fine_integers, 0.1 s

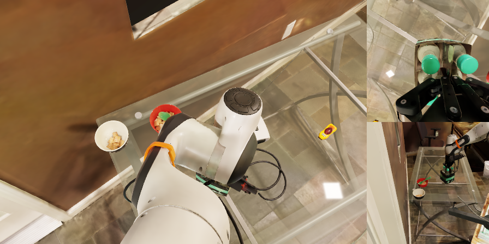R 541 -203 166, -1 0 -100, 48 88 -1, 3. Camera 266 -104 958, 45 1 -89, 2 -100 -1
54099,-20342,16623,-7712,-30309,71,254

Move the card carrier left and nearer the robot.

52818,-16211,17012,-5847,-30857,-108,0
